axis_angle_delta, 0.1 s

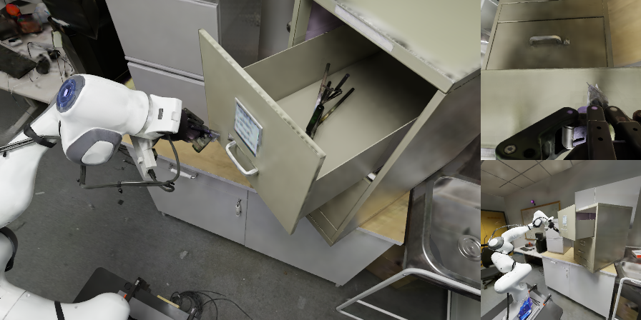R 522 -77 491, 55 -46 -70, 62 78 -3, 0. Camera 114 -339 1104, 50 23 -83, 44 -90 1

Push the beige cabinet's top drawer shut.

position: 6.0 -3.4 0.3; rotation: 0.18 -0.60 0.78 2.5; gripper: 0.0
